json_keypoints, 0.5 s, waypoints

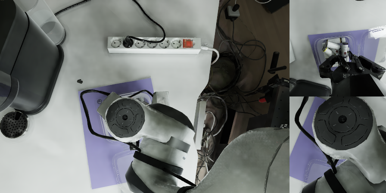R 583 16 45, 0 -2 -100, -37 93 -2, 36. Camera 537 54 798, 6 -19 -98, -95 -31 0
{"arm": {"points": [583.6, 18.1, 165.4, 593.8, -10.1, 45.9, 573.0, 41.5, 44.9]}}

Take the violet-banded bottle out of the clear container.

{"arm": {"points": [588.5, 17.0, 161.0, 598.7, -9.6, 41.1, 577.9, 42.1, 40.9]}}
